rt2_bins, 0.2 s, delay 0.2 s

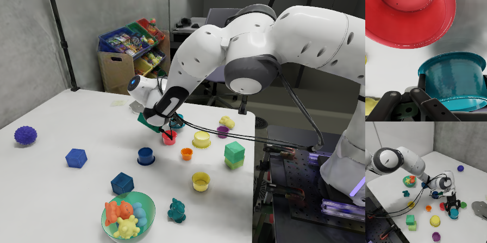R 608 -320 49, -31 -54 -78, 86 -51 1, 68. Camera 349 561 659, 21 -81 -55, -97 -25 0

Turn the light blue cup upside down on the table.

0 128 127 126 127 128 128 177
